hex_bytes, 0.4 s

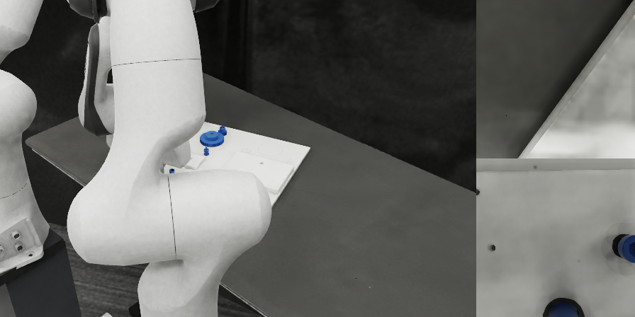R -202 782 1102, -1 100 -2, 90 0 -44, 37. L -186 816 1336, 4 85 -52, 100 1 9, 0. Camera 840, 0 57 82, 100 0 0

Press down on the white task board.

80580188680080080086680A801819800800800FFF
